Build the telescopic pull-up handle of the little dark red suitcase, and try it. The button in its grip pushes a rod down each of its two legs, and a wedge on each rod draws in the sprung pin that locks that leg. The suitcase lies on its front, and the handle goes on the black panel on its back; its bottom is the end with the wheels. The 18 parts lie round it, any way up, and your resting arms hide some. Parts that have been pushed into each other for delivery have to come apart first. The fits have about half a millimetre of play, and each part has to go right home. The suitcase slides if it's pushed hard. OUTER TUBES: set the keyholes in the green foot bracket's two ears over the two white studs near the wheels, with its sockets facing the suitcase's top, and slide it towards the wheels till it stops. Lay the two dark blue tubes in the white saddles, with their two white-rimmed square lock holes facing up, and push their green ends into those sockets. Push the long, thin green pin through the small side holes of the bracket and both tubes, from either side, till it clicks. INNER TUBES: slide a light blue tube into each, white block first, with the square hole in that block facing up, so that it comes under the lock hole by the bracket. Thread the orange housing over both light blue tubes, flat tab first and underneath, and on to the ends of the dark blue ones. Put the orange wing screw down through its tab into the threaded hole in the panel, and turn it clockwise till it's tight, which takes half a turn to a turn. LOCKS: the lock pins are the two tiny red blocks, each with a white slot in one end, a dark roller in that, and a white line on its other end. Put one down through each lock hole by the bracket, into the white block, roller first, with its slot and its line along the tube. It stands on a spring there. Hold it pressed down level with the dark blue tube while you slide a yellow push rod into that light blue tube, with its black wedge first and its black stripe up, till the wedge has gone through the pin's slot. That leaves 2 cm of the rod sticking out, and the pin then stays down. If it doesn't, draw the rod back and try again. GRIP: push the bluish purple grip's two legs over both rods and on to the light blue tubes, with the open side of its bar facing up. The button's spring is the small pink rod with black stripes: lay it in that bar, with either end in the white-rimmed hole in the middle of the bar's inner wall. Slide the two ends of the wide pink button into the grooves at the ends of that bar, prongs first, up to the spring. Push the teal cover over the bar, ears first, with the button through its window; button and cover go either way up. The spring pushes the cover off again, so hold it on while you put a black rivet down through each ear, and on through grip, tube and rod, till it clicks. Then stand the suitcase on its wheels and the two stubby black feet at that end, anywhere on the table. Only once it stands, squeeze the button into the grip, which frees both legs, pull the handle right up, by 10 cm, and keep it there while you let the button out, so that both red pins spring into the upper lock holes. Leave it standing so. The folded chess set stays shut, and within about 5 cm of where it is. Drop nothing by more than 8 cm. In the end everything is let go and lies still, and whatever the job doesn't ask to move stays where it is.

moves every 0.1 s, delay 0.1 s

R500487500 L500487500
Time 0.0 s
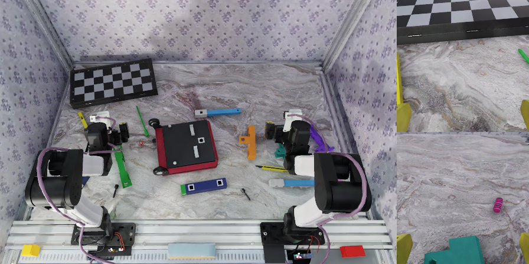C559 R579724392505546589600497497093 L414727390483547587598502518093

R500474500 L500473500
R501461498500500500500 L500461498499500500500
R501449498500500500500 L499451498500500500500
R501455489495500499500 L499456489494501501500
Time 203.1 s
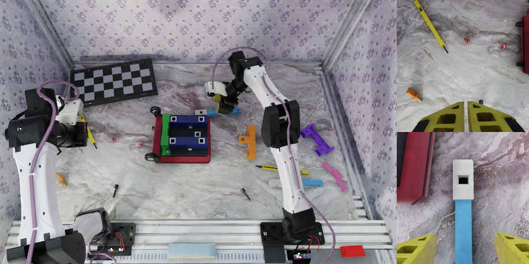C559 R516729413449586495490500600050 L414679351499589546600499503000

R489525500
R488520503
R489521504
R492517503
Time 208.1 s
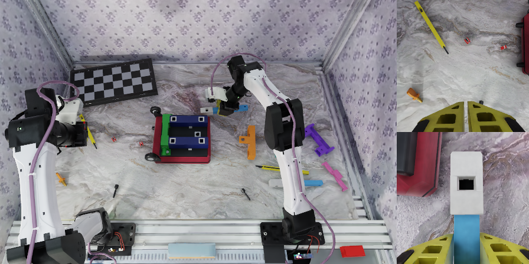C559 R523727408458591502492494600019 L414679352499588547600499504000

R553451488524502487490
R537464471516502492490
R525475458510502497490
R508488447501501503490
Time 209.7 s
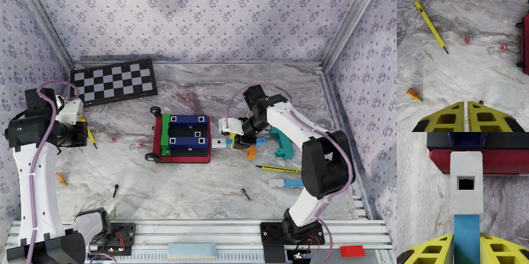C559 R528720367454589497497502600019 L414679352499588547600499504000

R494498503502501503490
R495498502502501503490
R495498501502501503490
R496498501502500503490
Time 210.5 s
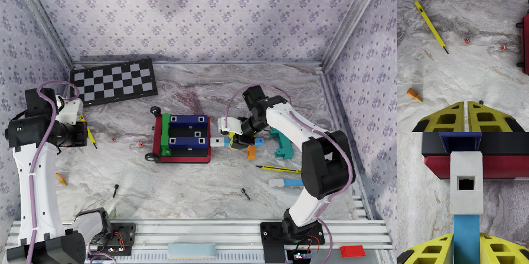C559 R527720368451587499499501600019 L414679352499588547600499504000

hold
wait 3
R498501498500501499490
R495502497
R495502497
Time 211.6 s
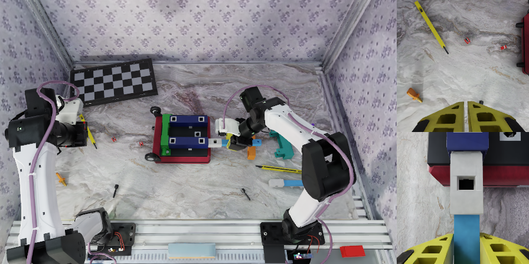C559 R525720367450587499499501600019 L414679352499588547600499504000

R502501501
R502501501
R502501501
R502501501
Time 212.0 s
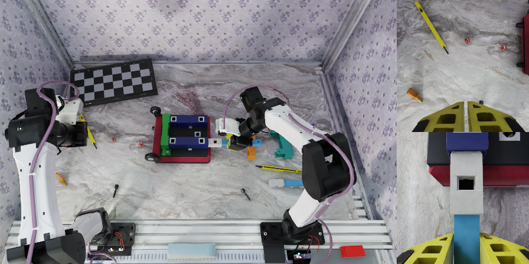C559 R525719367450587499499500600019 L414679352499588547600499504000

R502501501
hold
hold
hold
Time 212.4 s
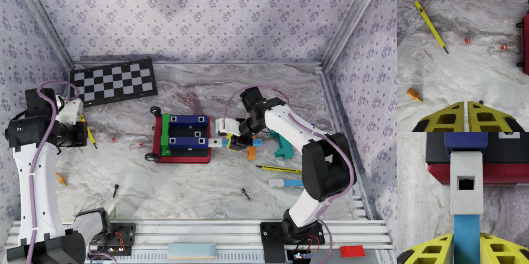C559 R525720367451587500499500600019 L414679352499588547600499504000

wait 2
R501499500500501501490
R502498501
R502498501
R502498501
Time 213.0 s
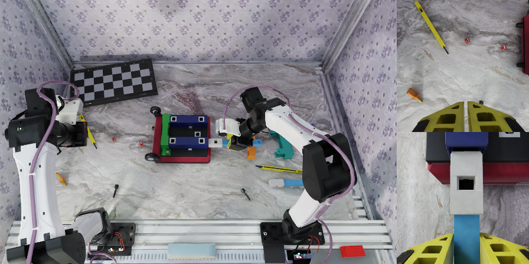C559 R525719367451587500500500600019 L414679352499588547600499504000

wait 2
R498499500
R495499500499499501490
R493499500
R492499501
R493499501
R494499502
R495499503
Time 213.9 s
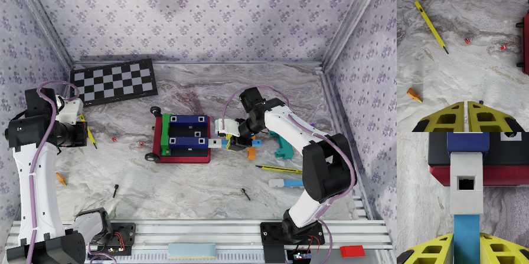C559 R525719366451587500499500600019 L414679352499588547600499504000

R495499503
R495499503
R495499503
R496499503
R496499503
R497500502
R498502501
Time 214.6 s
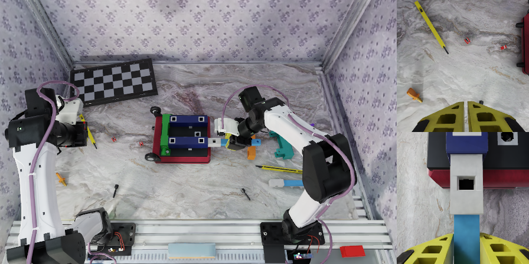C559 R524718367451587501499499600019 L414679352499588547600499504000

R499502500
hold
hold
hold
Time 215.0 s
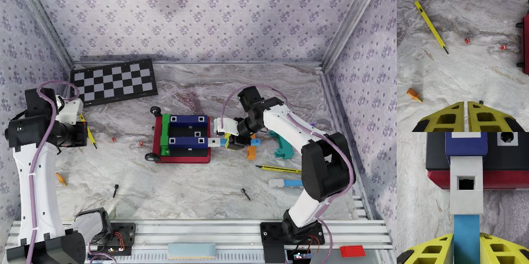C559 R524719367451587500499500600019 L414679352499588547600499504000

hold
R496499500
R491498500500501499490
R485497500
R482498500
R484500501
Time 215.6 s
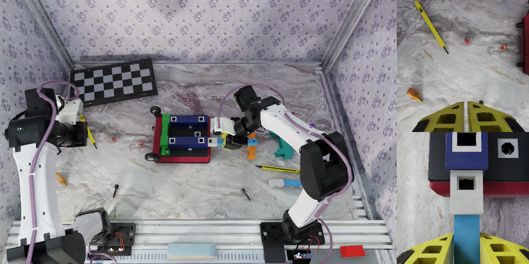C559 R520718367451587499499500600019 L414679352499588547600499504000

R484501502
R488500502
R493500502
R497500502
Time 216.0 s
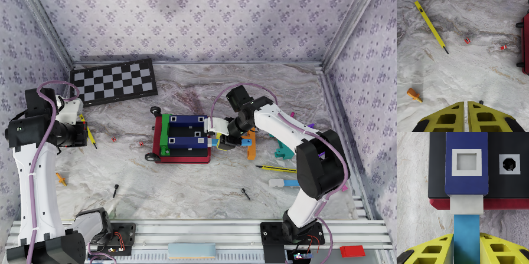C559 R516718367451587499500501600019 L414679352499588547600499504000

R499500502
R499500503
R499500502
R499500503
R499500502
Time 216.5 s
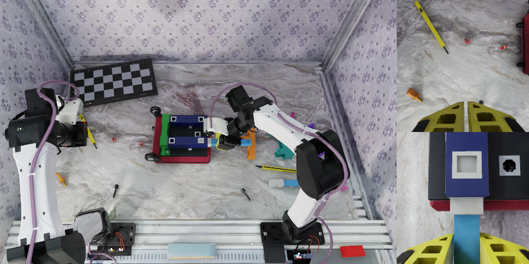C559 R516718367451587499500501600019 L414679352499588547600499504000

R500500502
hold
hold
hold
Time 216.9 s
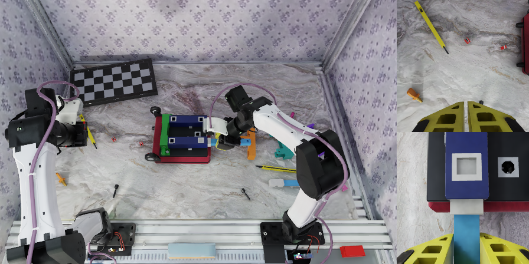C559 R515718367452587500500500600019 L414679352499588547600499504000

R501500501501500500525
R501500501501500500525
R501500500500500499518
R502501498
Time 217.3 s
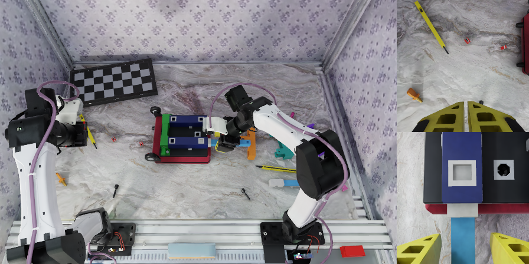C559 R515718368451587501500499600042 L414679352499588547600499504000

R503501497
R503501497
R518503498499501497500
R533505498499501496500
R550508498499500495500
R563510495499500493500
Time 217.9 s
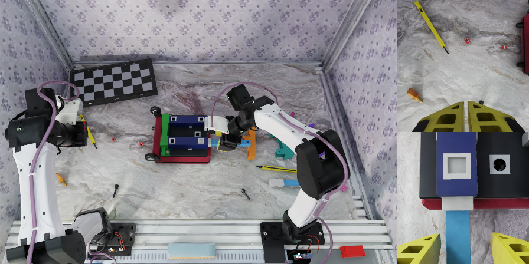C559 R520719370452588502502498600042 L414679352499588547600499504000

R567509490499498492500
R565506488500496492500
R558505488500495493500
R552506487500495493500
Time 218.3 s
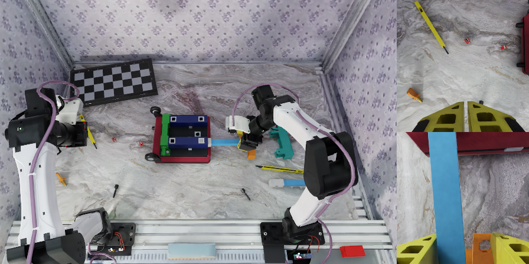C559 R540721371458591503505499600043 L414679352499588547600499504000

R541505486500495494460
R533504486499496495460
R518502489500496496479
R508502490501496496483
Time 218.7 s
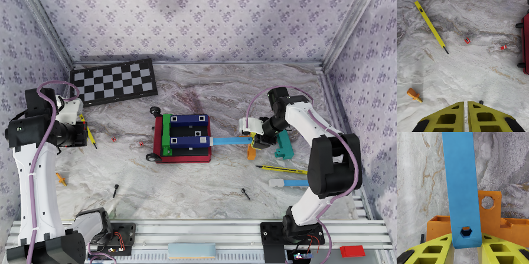C559 R548723370460591502503500600018 L414679352499588547600499504000

R501502490500496496483
R497502490500497496483
R498501490500497496490
R499502491500497497490
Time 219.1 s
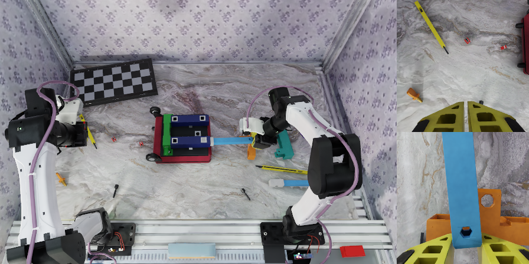C559 R548723370460592502503500600018 L414679352499588547600499504000

R501502491500497497490
R501502491500497497490
R501502491500497497490
R501502491500497497490
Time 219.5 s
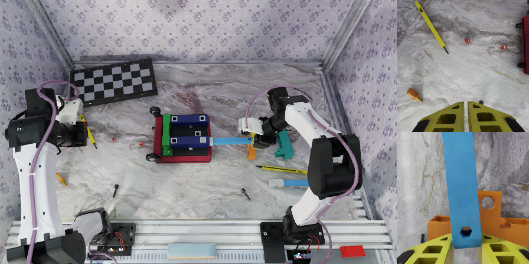C559 R547722370461592502503499600018 L414679352499588547600499504000

R501503491500497498490
R501504492499497498490
R501504492499497499490
R501504492498497499490
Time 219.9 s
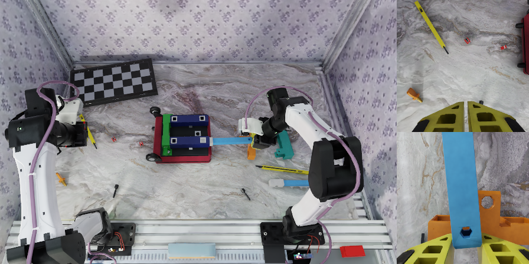C559 R547722370461592504504497600018 L414679352499588547600499504000

R501504493498497499490
R501503493498497499490
R500503493498497499490
R500503494498497499490
R501502494498497499490
R501502495498497499490
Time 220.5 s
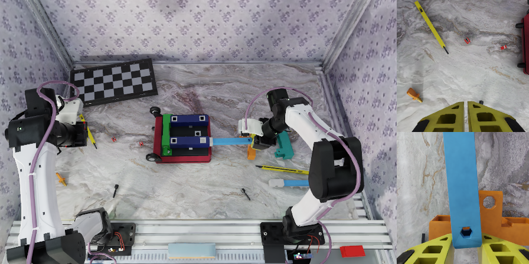C559 R547722369461592504503497600018 L414679352499588547600499504000

R500502495498498499490
R500502495
R500502495
R500501496
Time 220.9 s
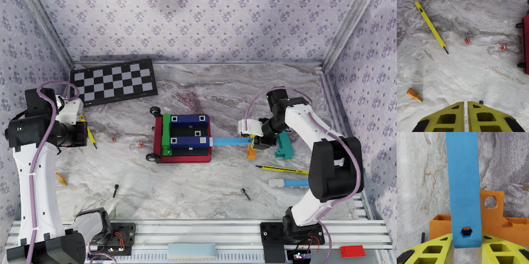C559 R547722369462592503501497600018 L414679352499588547600499504000

R500501496
R500501497
R500501497
R500501497
R500501497
R500501497
R500501497
R500501497
R500501497
R500501497
R500501498
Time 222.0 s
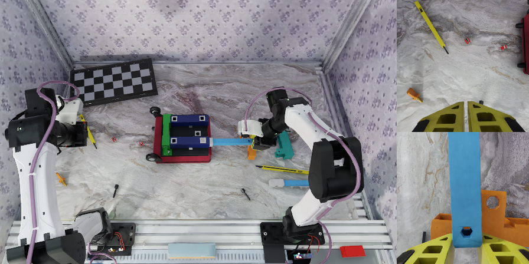C559 R547722369463593503500497600018 L414679352499588547600499504000

R498502498
R497503498
R491501498
R486500498
R481499498
R475498500498502502490
R467497501498503505490
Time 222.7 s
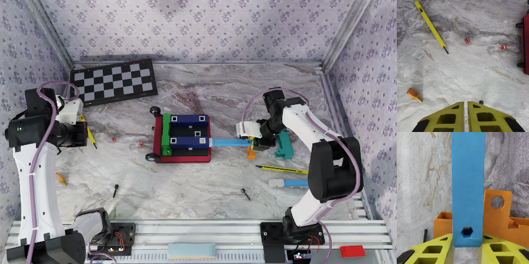C559 R547723368468595502498497600018 L414679352499588547600499504000

R461496504499504508490
R456496506499505510490
R453496508499505512490
R457496510500505514490
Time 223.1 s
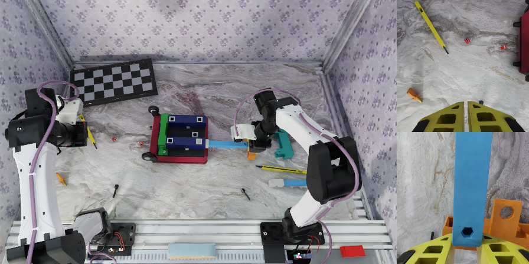C559 R544723365475597500496499600017 L414679352499588547600499504000

R462496513500507515490
R466496515500507516490
R467496516501507516490
R467496516501507516490
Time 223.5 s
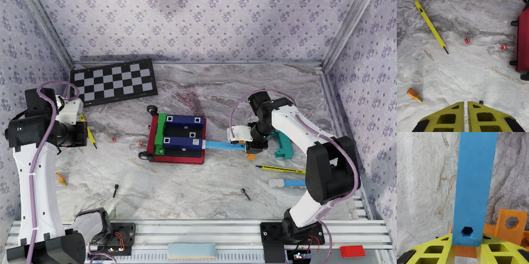C559 R542723364476597499494499600017 L414679352499588547600499504000

R467496516501507516490
R467496516501507516490
R467496516501507516490
R467496516501507516490
R467496516501507516490
R467496516501507516490
R467496516501507516490
R467496516501507516490
R500500500500500500490
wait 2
R498500500499503502490
R496499503499507504500
R494496513502509505500
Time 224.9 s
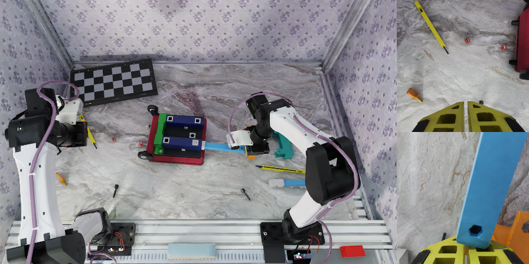C559 R543724360481598495486503599000 L414679352499588547600499504000

R493495516504509506500
R494495516504509506500
R494495516504507505500
R494495514504505504500
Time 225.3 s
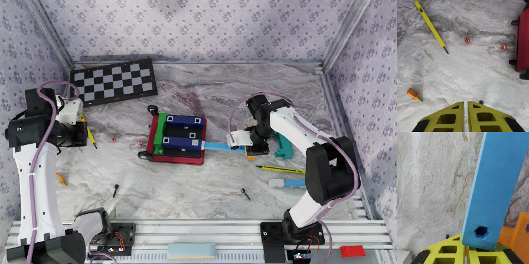C559 R542724360479598495489503599000 L414679352499588547600499504000

R496496512504503502500
R497497509503502501500
R499498506
R500499503
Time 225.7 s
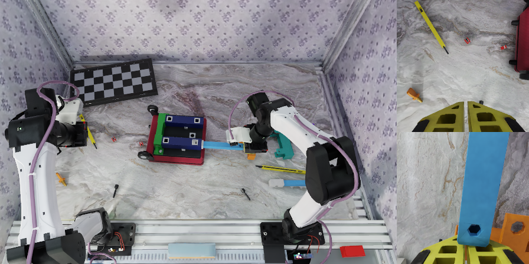C559 R541723363476597498493500600000 L414679352499588547600499504000

hold
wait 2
R504500499500503502500
R506499498499507506500
R507499497499510508500
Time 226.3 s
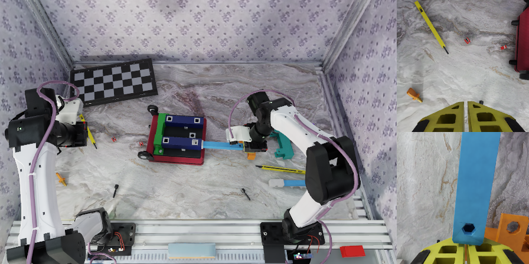C559 R541723365473596500496499600000 L414679352499588547600499504000

R507499492498512509500
R505497488499512510500
R504493489500512511500
R499493492501508509500
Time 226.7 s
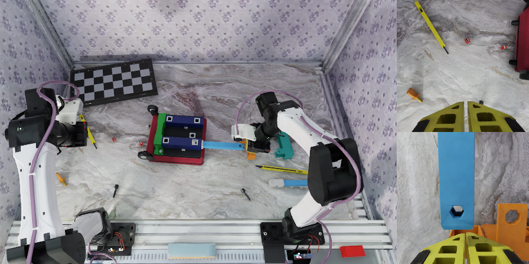C559 R544723364465594501508502600000 L414679352499588547600499504000

R493494493500505506500
R487497494500502504500
R486498494
R488498493
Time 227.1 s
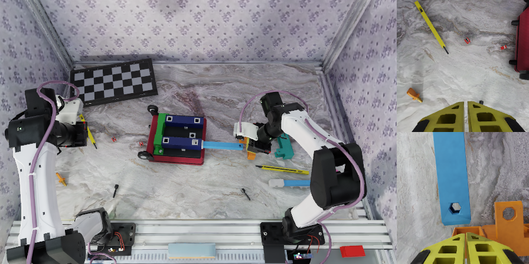C559 R542722364461592503513502599000 L414679352499588547600499504000

R493499493
R497499493
R499499493
R499499493
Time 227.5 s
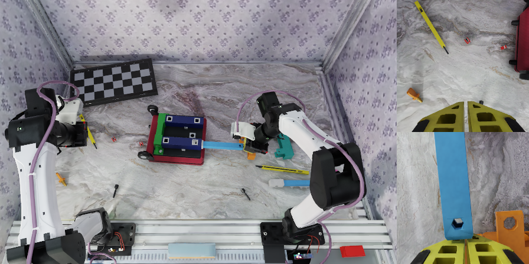C559 R540722364460592503514502599000 L414679352499588547600499504000

R499499493
R499499493
R499499494
R500498496
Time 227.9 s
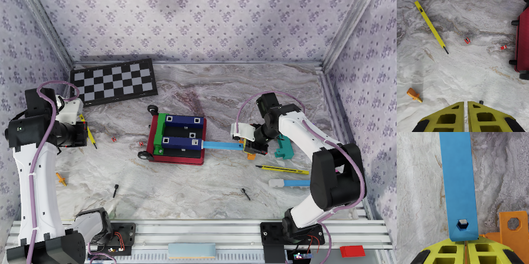C559 R540722363460592503513503599000 L414679352499588547600499504000

R500499498
hold
hold
hold
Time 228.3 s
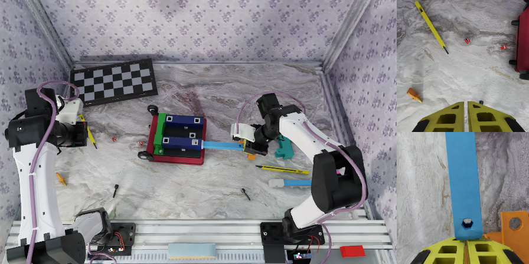C559 R540722363460592503513502599000 L414679352499588547600499504000

R499503501
R497506502
R492504503
R488502504
R483501505
R479499507
R474498509
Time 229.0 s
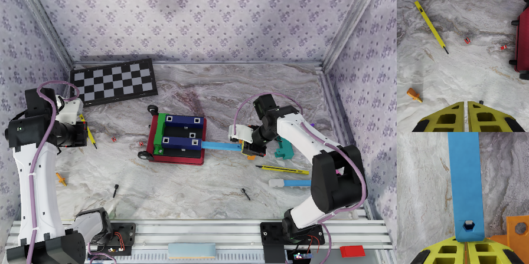C559 R536722361461592502512503599000 L414679352499588547600499504000

R474498513
R475499515
R476501515
R484501514
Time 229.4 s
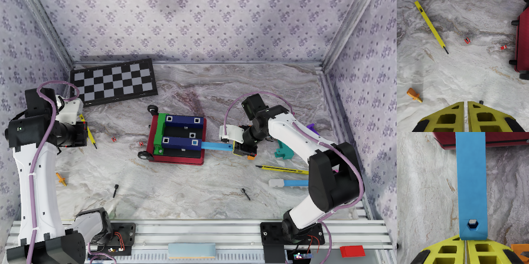C559 R530722361460592501511503599000 L414679352499588547600499504000

R490502514
R495501514502502499500
R496501514
R496501514
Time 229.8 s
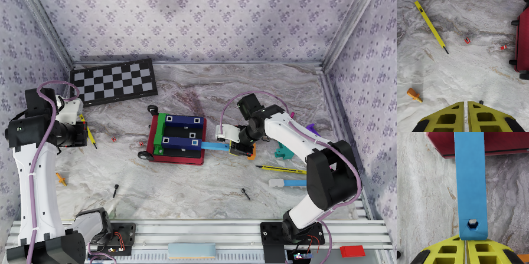C559 R527721361460592501513504599000 L414679352499588547600499504000

R497502513
R498502511
R498501507
R498499506
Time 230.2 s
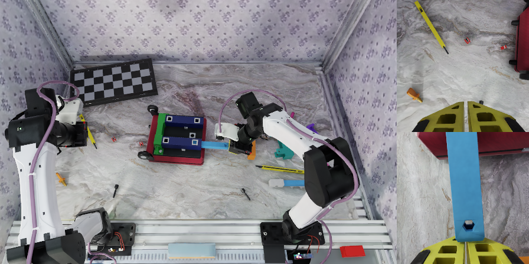C559 R527722363461592502513504599000 L414679352499588547600499504000

R498498505
R498498504
R498498503
R498498502
